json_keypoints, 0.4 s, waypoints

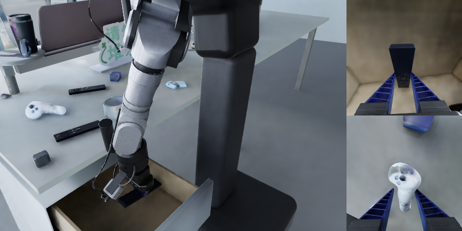R 332 19 299, 0 0 -100, 77 -64 0, 53. L -15 415 87, 10 -11 -99, 99 -1 11, 38. Camera -506 823 754, 55 -66 -51, -76 -65 0
{"right": {"points": [331.9, 18.8, 418.7, 303.9, 41.8, 298.6, 359.9, -4.2, 298.7]}, "left": {"points": [-27.8, 428.6, 205.3, 13.5, 415.3, 89.7, -44.1, 415.7, 83.6]}}

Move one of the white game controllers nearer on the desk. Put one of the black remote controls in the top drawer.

{"right": {"points": [331.2, 20.0, 406.7, 318.4, 30.0, 286.8, 342.9, 9.8, 286.7]}, "left": {"points": [-26.4, 429.4, 190.9, -3.7, 416.7, 73.3, -23.5, 416.8, 71.2]}}
